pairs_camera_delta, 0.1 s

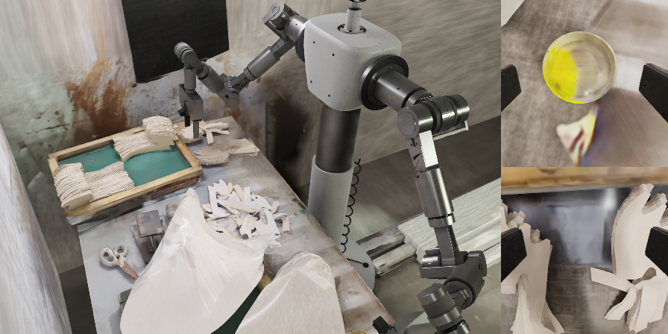R -245 -157 1913, -4 82 58, -44 -53 72, 94. L 308 455 1194, -33 40 86, 80 -36 48, 94. Camera 1126, 0 -80 -60

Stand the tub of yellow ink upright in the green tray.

R: position x=+2 y=+1 z=+1 rotation rx=+0.0 ry=+0.1 rz=-0.1 | L: position x=-3 y=+4 z=+8 rotation rx=+0.1 ry=+0.2 rz=+0.3
